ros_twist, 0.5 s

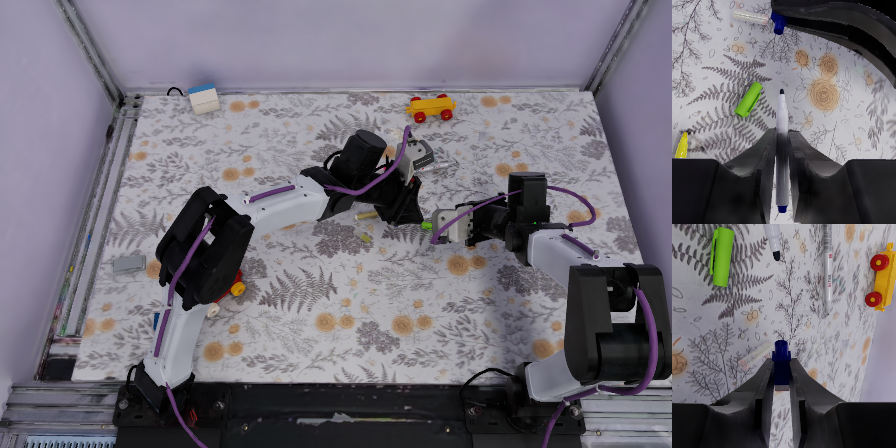R 374 -242 77, 59 50 -64, 71 7 70, 12. L 349 -134 99, 15 -85 -51, -89 -34 31, 8. Camera -180 -15 978, 50 4 -87, 2 -100 -3

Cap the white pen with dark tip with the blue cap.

right_twist: {linear: {x: -0.024, y: 0.033, z: -0.010}, angular: {x: -0.01, y: -0.18, z: 0.16}}
right_gripper: {position: 0.000}
left_twist: {linear: {x: 0.000, y: 0.000, z: -0.001}, angular: {x: 0.00, y: 0.00, z: 0.00}}
left_gripper: {position: 0.000}
